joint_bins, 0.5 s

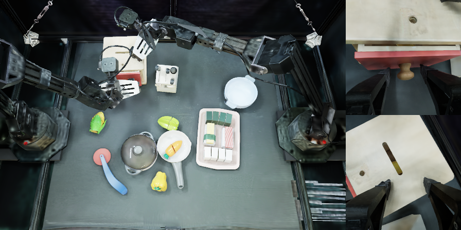R joints -27 42 -36 3 47 -3, 290 136 122, 23 55 -80, 91 -40 -1, 48. L joints 8 5 47 71 46 -145, 188 176 50, 70 -12 -70, 3 -98 21, 45. Camera -303 7 900, 40 -1 -92, 0 -100 1

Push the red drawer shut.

128 128 128 128 127 128 202 135 129 127 132 124 130 198
